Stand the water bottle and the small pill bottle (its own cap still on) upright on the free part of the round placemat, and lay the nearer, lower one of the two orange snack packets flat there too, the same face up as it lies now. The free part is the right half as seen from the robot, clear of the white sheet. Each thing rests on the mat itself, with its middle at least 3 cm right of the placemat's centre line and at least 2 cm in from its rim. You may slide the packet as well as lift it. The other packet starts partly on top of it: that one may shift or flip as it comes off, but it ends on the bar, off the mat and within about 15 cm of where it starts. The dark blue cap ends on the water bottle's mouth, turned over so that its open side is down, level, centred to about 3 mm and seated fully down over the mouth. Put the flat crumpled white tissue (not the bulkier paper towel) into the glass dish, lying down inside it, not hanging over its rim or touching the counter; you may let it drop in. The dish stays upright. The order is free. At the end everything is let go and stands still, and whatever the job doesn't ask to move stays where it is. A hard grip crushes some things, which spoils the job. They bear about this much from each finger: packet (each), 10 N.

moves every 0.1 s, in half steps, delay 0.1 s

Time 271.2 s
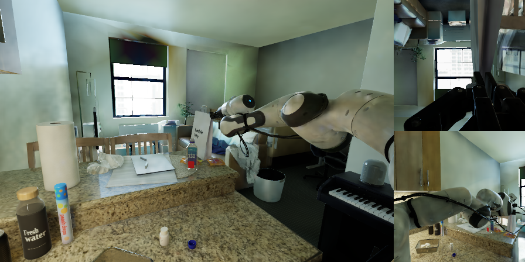C511 R526535547461534586409498459010e588518389

R493496490501494497490
R493496490501494497490
R492496493
R492496493
R495498494
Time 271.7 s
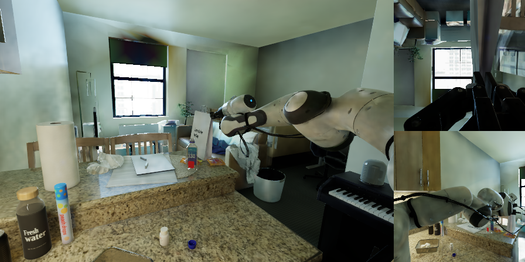C511 R526535547460534585409499458010e590517389

R496498495
hold
hold
hold
hold
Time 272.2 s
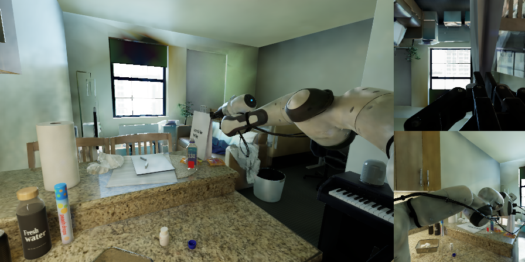C511 R525535546459535584410500456010e590516389

hold
R501498502500502500530
R501498502500502500530
R501498502500502500529
R501498502500502500520
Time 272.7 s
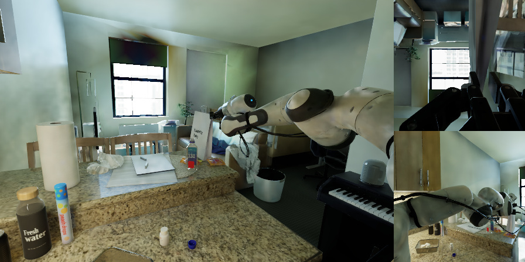C511 R525535546459535584410500456025e591516389

R501498502500502500511
hold
hold
hold
hold
